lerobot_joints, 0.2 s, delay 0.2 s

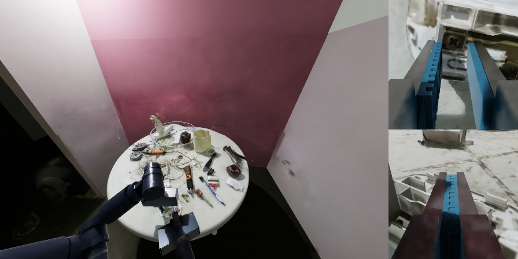R joints 102 -115 7 55 -67 -57 -90, 442 112 35, 88 39 -28, 40 -92 0, 0. L joints -118 -103 149 -99 -21 122 -70, 432 158 25, 1 -1 -100, 1 -100 1, 14. Torso joints 518. Base. Camera 142 -1 666, 88 1 -48, 1 -100 0
{"right_j1.pos": 101.9, "right_j2.pos": -114.7, "right_j3.pos": 6.8, "right_j4.pos": 55.1, "right_j5.pos": -67.5, "right_j6.pos": -57.4, "right_j7.pos": -89.5, "right_grip.pos": 0, "left_j1.pos": -118.1, "left_j2.pos": -102.7, "left_j3.pos": 148.8, "left_j4.pos": -99.1, "left_j5.pos": -20.7, "left_j6.pos": 122.3, "left_j7.pos": -70.3, "left_grip.pos": 15, "t1.pos": 517.7, "forward.pos": 0.0, "left.pos": 0.0, "turn_left.pos": 0.0}

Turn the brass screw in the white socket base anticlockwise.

{"right_j1.pos": 101.6, "right_j2.pos": -115.1, "right_j3.pos": 7.3, "right_j4.pos": 55.3, "right_j5.pos": -66.3, "right_j6.pos": -57.4, "right_j7.pos": -90.9, "right_grip.pos": 0, "left_j1.pos": -120.6, "left_j2.pos": -99.4, "left_j3.pos": 151.2, "left_j4.pos": -99.4, "left_j5.pos": -26.0, "left_j6.pos": 119.5, "left_j7.pos": -54.4, "left_grip.pos": 11, "t1.pos": 517.7, "forward.pos": -0.1, "left.pos": 0.1, "turn_left.pos": 0.0}
